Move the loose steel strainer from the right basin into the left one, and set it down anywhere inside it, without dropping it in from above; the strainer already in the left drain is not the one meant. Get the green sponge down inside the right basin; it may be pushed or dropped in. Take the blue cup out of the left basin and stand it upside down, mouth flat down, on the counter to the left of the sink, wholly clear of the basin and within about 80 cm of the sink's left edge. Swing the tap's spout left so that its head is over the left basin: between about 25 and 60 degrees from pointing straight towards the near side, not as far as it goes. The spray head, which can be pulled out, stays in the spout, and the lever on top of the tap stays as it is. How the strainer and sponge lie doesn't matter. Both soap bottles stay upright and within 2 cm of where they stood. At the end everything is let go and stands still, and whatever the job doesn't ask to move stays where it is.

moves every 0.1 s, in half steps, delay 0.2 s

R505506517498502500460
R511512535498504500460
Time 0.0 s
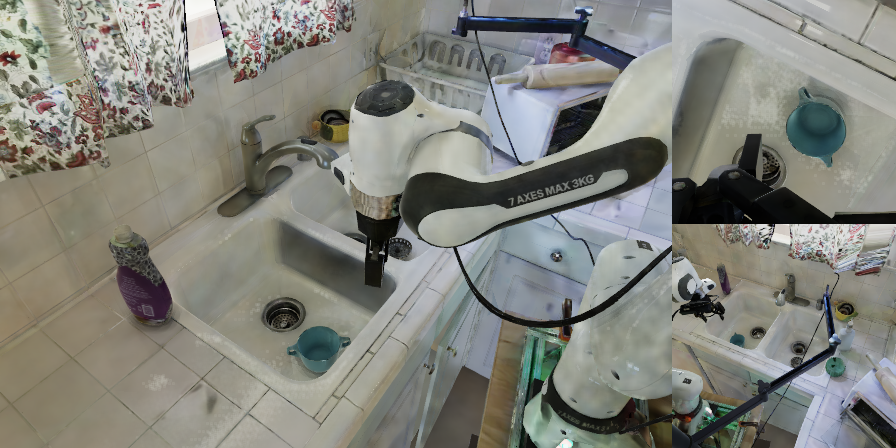C540 R515646398505598519481520404086e623552348

R522524573496510503460
R530534606494512503464
R540544639495514505473
R545550654494516503482
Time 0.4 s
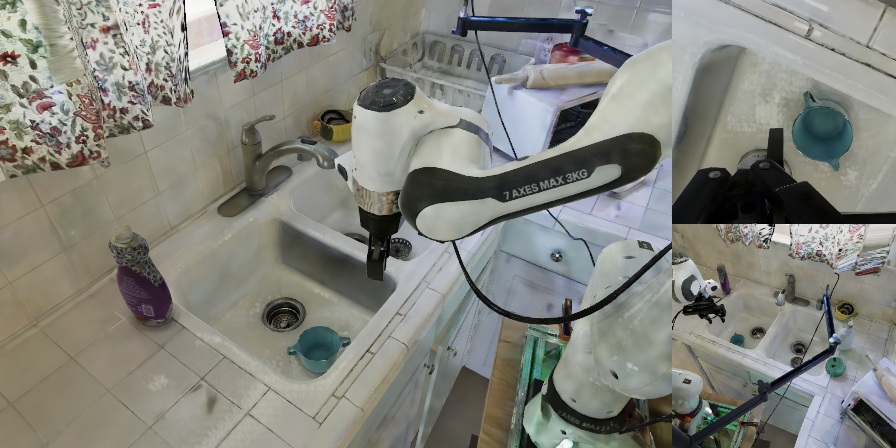C540 R517648403505598517477518404060e622551349

R546554660494518503492
R545556663494518503500
R541554663494516503500
R538550668494516503500
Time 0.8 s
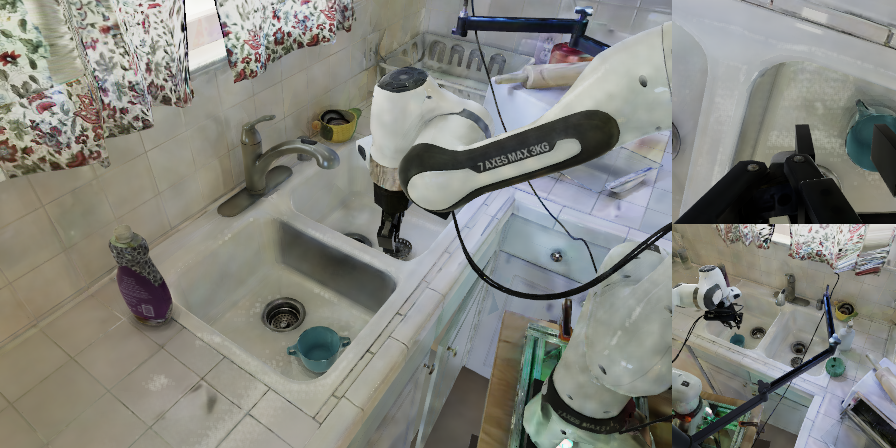C540 R525655424504599512467513406037e616550353

R536548672494516503500
R534550673492518501500
R532552671493518503500
R531554673493518503500
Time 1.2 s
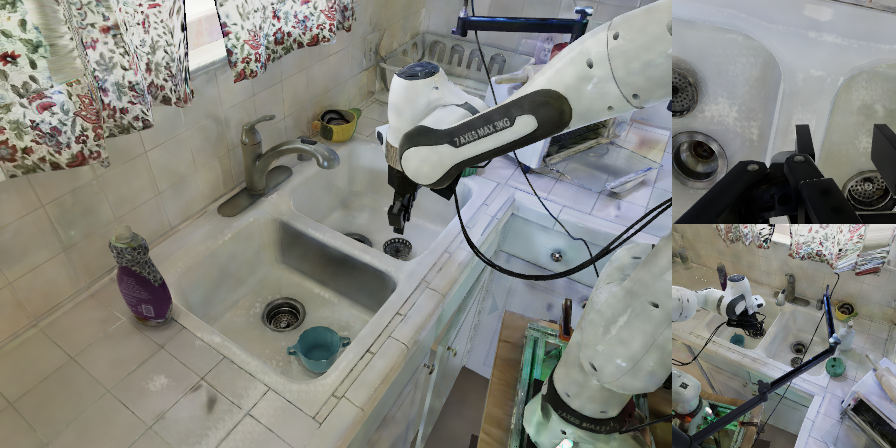C540 R533663446503600508458509410037e607549362

R528564672493518503500
R528574670492516501500
R522592663494514501500
R517610656494512501500
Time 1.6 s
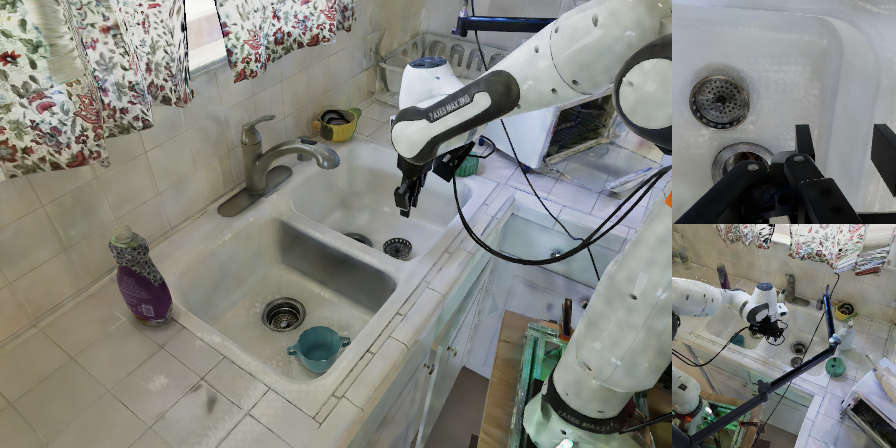C540 R540671469501600503448503415037e594551376

R507632633496508501500
R499650616
R489652592
R481650573
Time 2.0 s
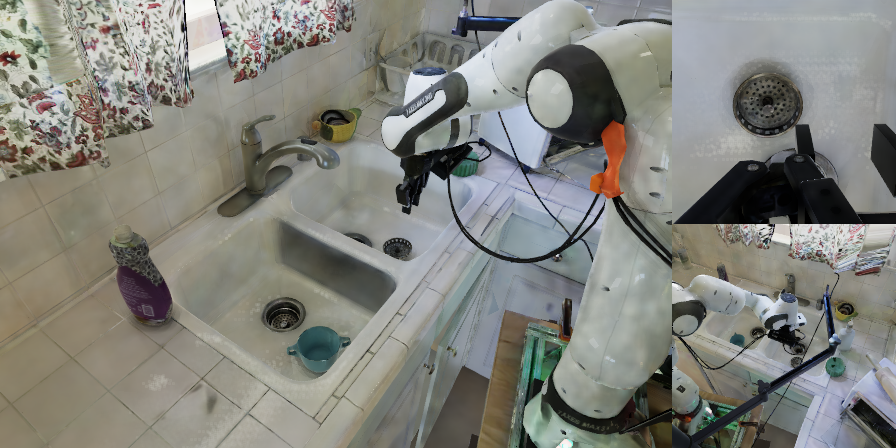C540 R544686487500600500442499419037e580559392

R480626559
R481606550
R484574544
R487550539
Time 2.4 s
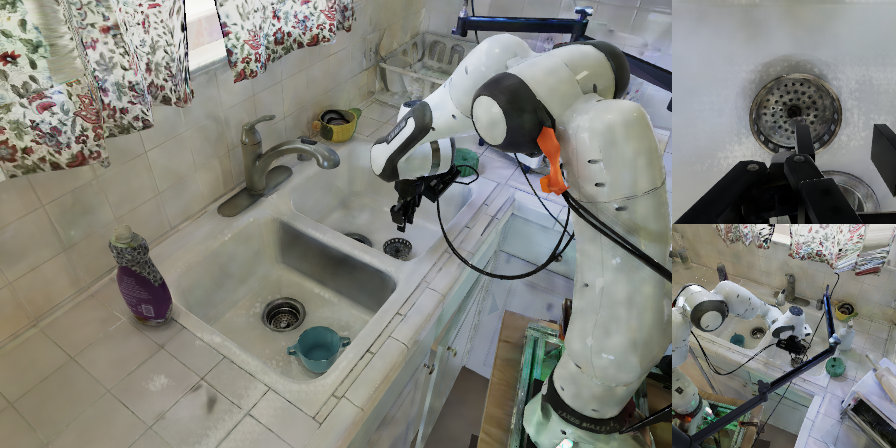C540 R544708495501600499441500419037e569571405

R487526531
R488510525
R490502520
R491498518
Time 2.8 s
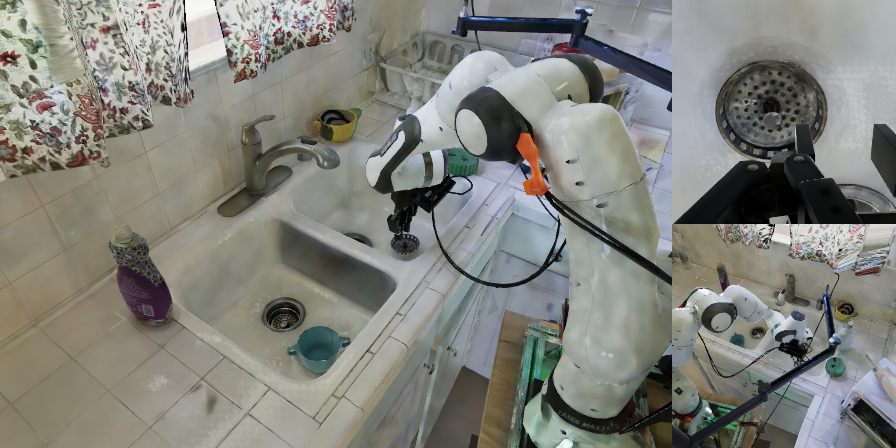C540 R543717498502600499441500419037e566577410

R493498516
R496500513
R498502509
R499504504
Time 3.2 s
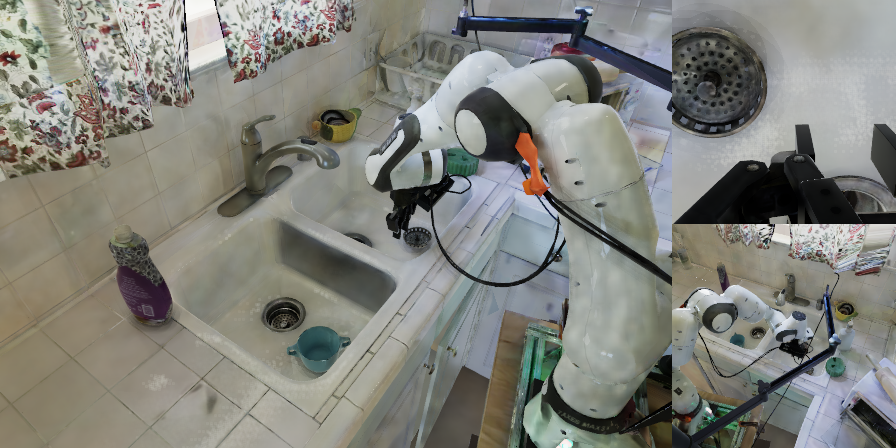C540 R542716499500600499442500419037e566577411

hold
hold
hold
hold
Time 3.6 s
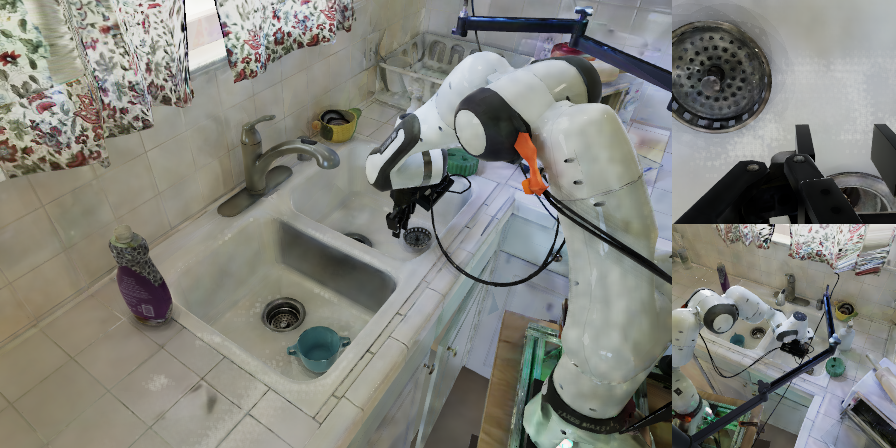C540 R542717500500600500442500419037e567578412

hold
R512500510501502496500
R524500522500502492500
R549502542501502486500
R570506558502502479500
R574506559502500477500
R572508556500502478500
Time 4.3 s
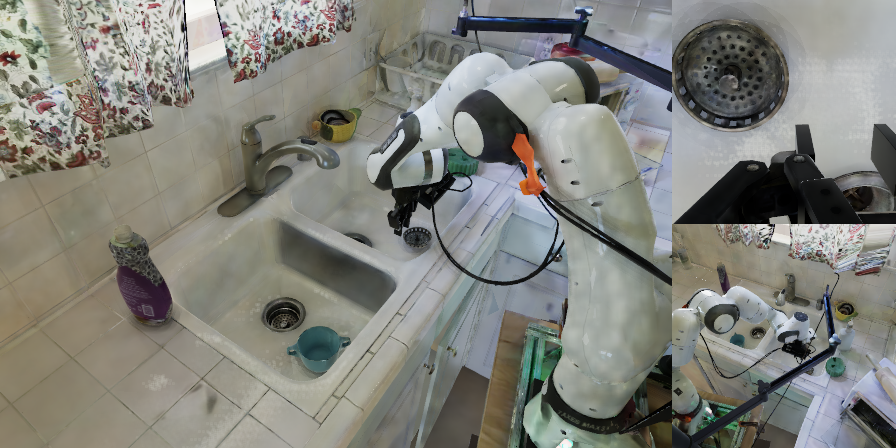C540 R545717504501600501442502419037e566579413

R555506543498502480500
R542504531497502484500
R528500517497502486500
R518498507496504489500
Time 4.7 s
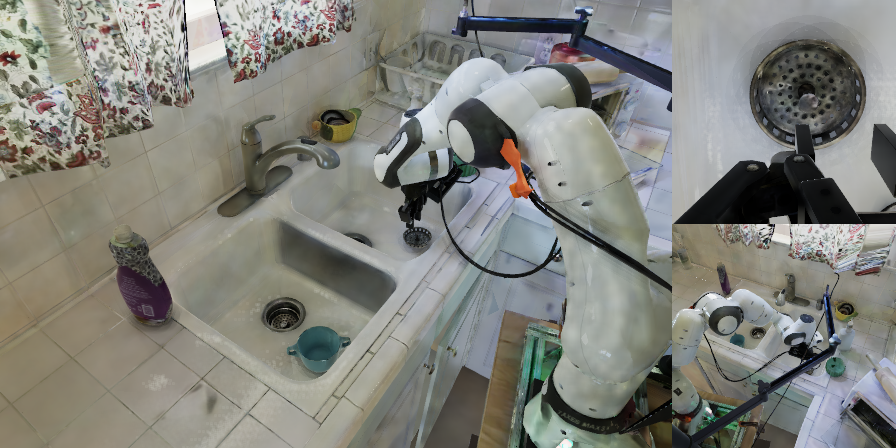C540 R554718512509600504443508418037e566583416

R514496499496504491500
R512494498497504493500
R513494495497504493500
R513494495497504493500
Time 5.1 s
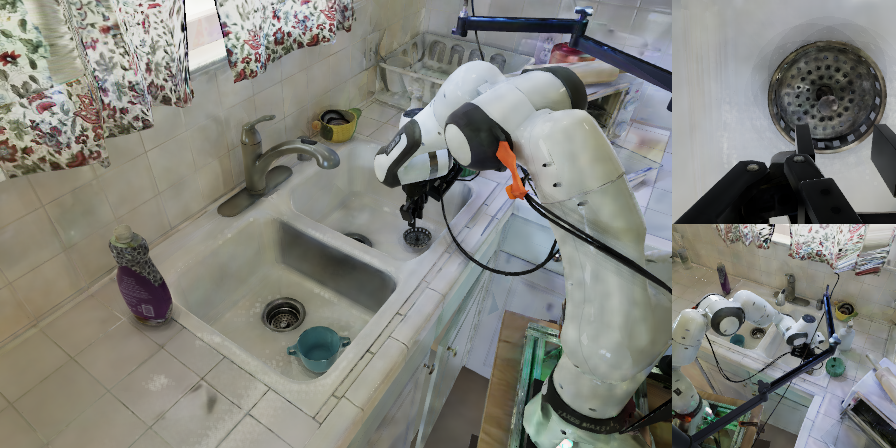C540 R555719514510599504443509418037e565585417

R511494496497504493500
R506496497
hold
hold
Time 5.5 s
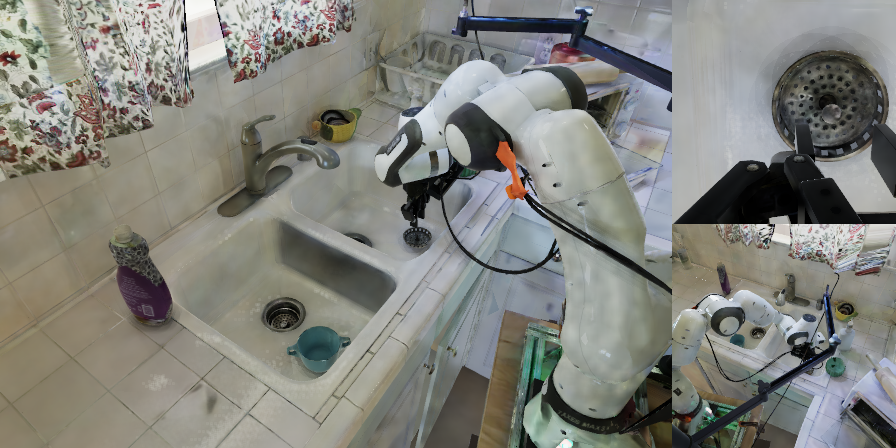C540 R556718514513599502442509419037e565585417

hold
hold
hold
hold
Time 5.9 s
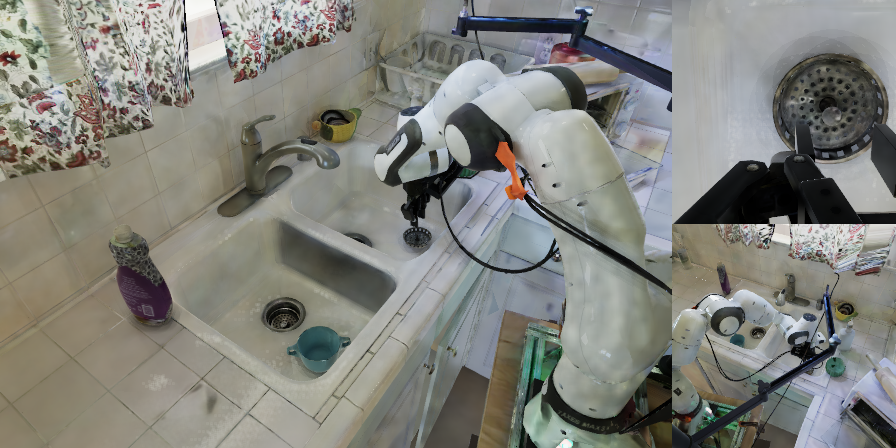C540 R557718514514599502442509419037e565585417

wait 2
R504520501
R506542501
R508564500
R509580506
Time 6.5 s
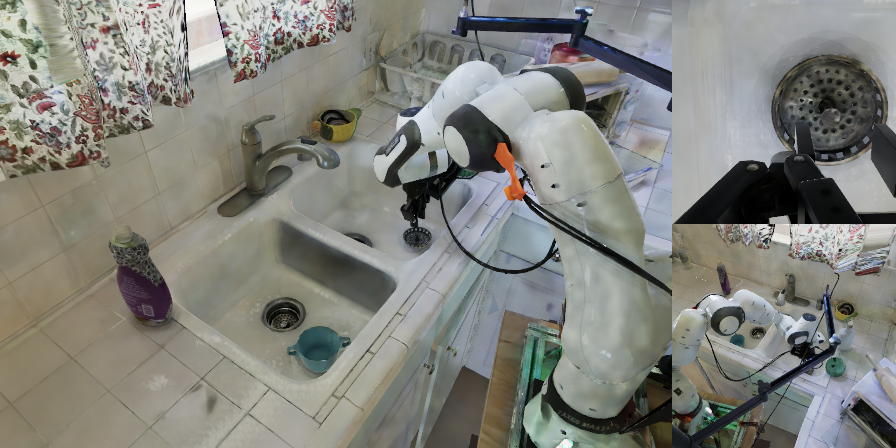C540 R557719513515599501442510419037e565586417

R506576511505500505500
R501566514505500507500
R494542513503500507500
R490522514504502509500
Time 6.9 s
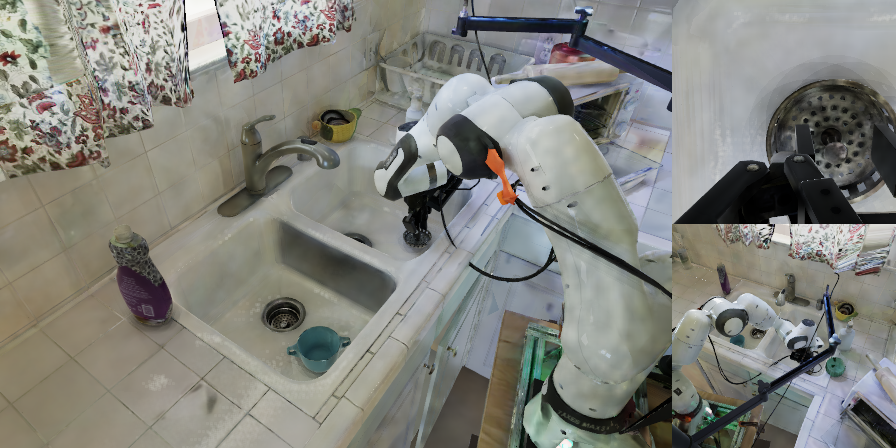C540 R559728512517598500443510419037e563591420

R488508514504502509462
R488502512504502509462
R488504510504502509465
R489504508504502509475
